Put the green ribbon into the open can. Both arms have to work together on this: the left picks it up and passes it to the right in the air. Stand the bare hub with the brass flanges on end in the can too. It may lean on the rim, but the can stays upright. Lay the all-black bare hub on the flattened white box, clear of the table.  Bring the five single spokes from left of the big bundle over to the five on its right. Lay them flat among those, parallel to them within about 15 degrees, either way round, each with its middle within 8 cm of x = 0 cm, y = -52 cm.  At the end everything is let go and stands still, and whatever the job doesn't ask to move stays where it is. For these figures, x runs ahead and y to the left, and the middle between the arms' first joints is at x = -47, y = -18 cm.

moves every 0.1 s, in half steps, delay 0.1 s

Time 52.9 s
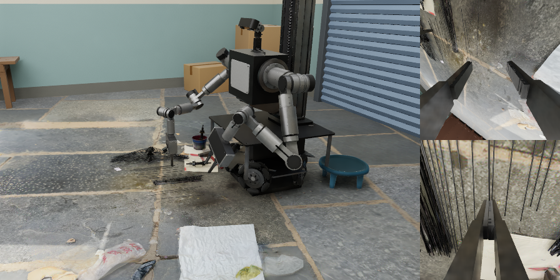C520 R441726752499600501476499597001e480647809 L495675630460584536531550419046e581649587

R475534553
R487542529
R498536512
R501524504
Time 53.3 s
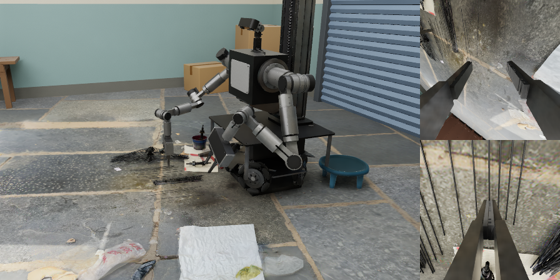C520 R436733761499600501476499597001e480646815 L495675630460584536531550419046e581649587

R500512500
hold
hold
hold
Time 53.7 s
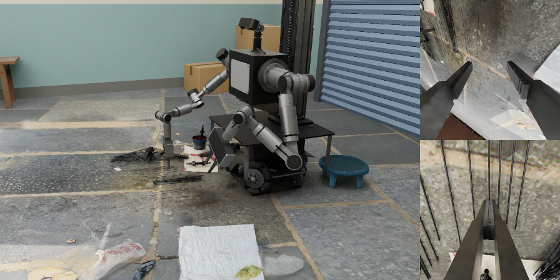C520 R436736762499600500476499597001e481647814 L495675630460584536531550419046e581649587

hold
R500498500500502500514
R500500500500502500509
hold
hold
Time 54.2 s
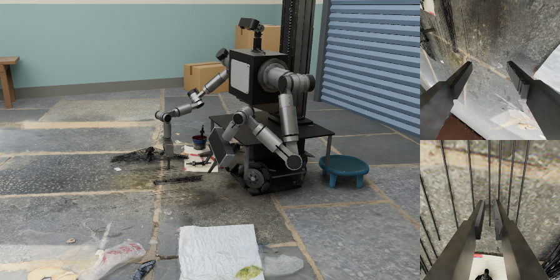C520 R436736762499600500477499597010e481647815 L495675630460584536531550419046e581649587

hold
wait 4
R500490500
R500482500
R503474491
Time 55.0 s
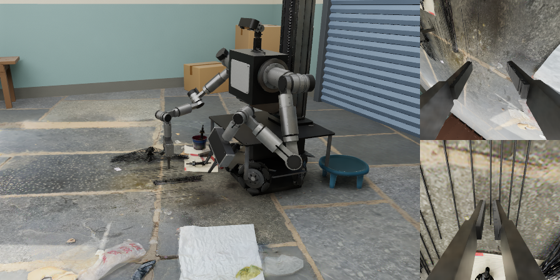C520 R437734761499600501476499597010e481647814 L495675630460584536531550419046e581649587

R508470484
R520462462498500499505
R533454444498500499505
R546472419
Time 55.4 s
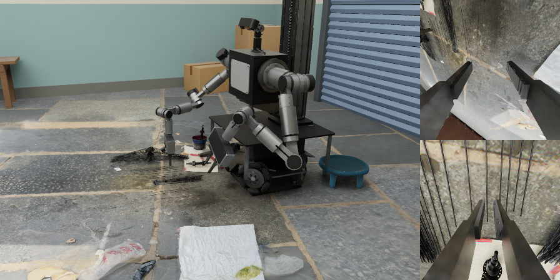C520 R440728756500600500477500597013e480647812 L495675630460584536531550419046e581649587

R555492399498500499500
R559498394
R562500393498502499500
R562500393
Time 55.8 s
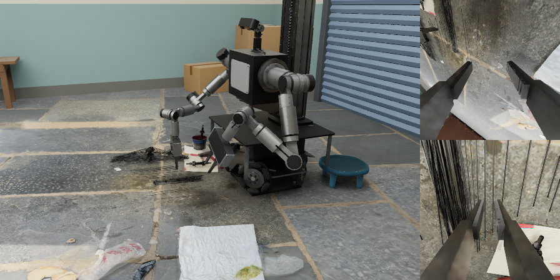C520 R452725735500600499478501598014e482648798 L495675630460584536531550419046e581649587

R562500393498502499500
R561500390
R559500394496500501500
R562498393
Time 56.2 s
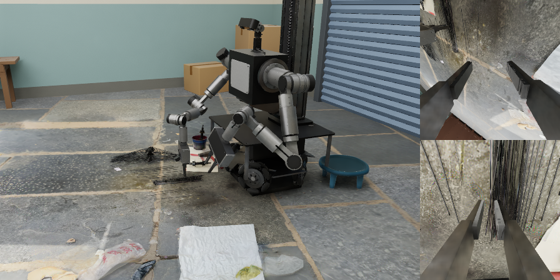C520 R465726712501600498480502598014e487647780 L495675630460584536531550419046e581649587

R563498391498502499500
R559500396
R557502401498502499500
R545518421
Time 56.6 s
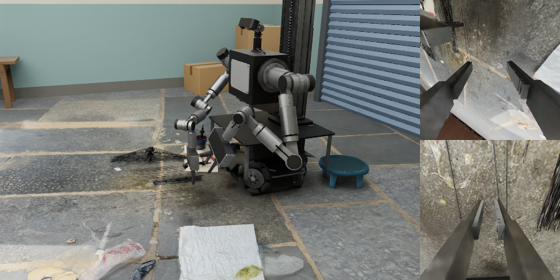C520 R478726690501600496482504598014e494642761 L495675630460584536531550419046e581649587

R534536442
R519538464
R511536483
R505526491
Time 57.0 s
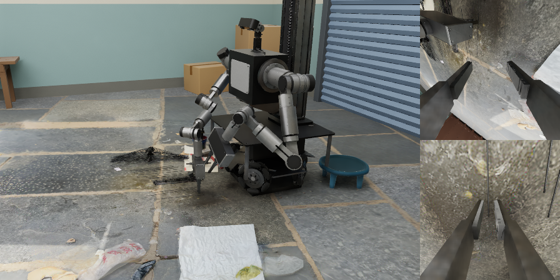C520 R484735679501600496482504598014e500634747 L495675630460584536531550419046e581649587

R504516495
R501508498
hold
Re497506508
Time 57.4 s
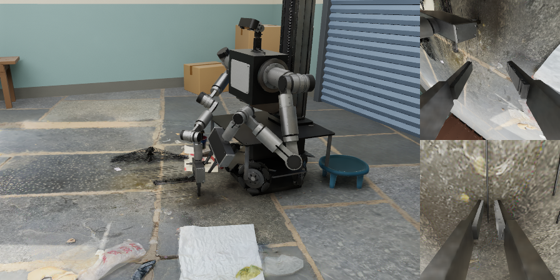C520 R484737679501600496482504598014e502631744 L495675630460584536531550419046e581649587

Re497506508
hold
hold
hold
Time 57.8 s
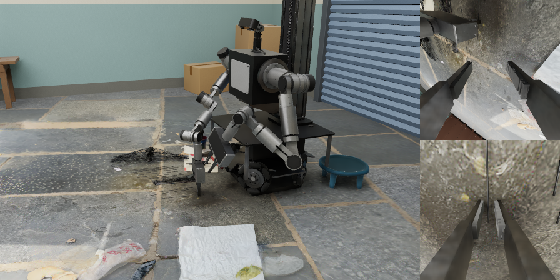C520 R484737678501600496482504598014e501631744 L495675630460584536531550419046e581649587

R494494498e495506507
R488488498e491504507
R482492496
R480502497
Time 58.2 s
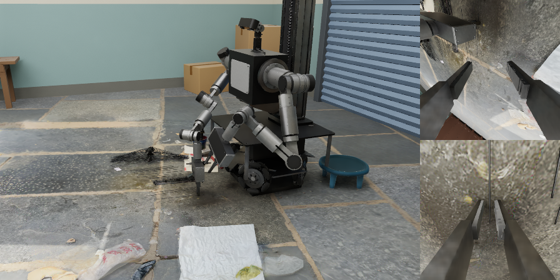C520 R483735678501600496482504598014e501630743 L495675630460584536531550419046e581649587

R489506496e503484486
R496508499e506490489
R501504496e503498499
hold
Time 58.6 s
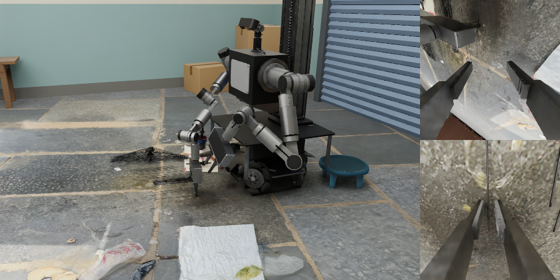C520 R481737678501600496482504598014e502626740 L495675630460584536531550419046e581649587

Re494508511
Re492510512
Re491512514
Re491512514
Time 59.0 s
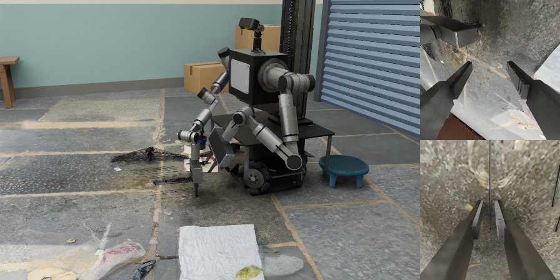C520 R481737677501600496482505598015e502625739 L495675630460584536531550419046e581649587

Re491512514
Re491512514
Re491514514
Re491514514
R500502500e492514512
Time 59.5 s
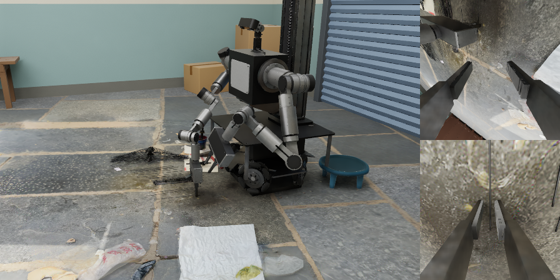C520 R481737677501600496482505598015e502625739 L495675630460584536531550419046e581649587

R500504500e495510509
R500502500498498499485e494512511
R498500499498498499485e491514514
R500500500500500500504
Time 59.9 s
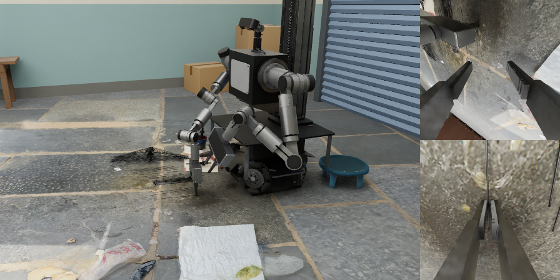C520 R480737677501600496482504598004e502625738 L495675630460584536531550419046e581649587

R500500500500500500508
R497500497
hold
hold
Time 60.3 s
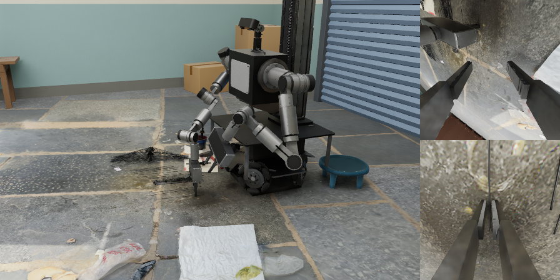C520 R480737677501600495481505598007e502625739 L495675630460584536531550419046e581649587

hold
R500500500500500500493
R500500500500500500493
hold
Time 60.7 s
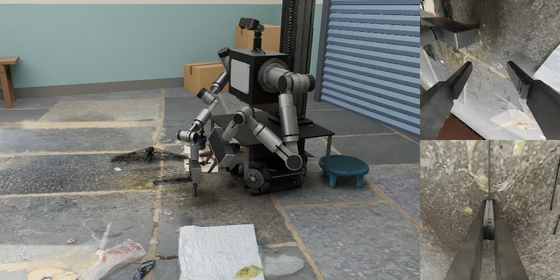C520 R480737677501600495481505598001e501626740 L495675630460584536531550419046e581649587

hold
R500484500
R499470502
R488456528
R479444546
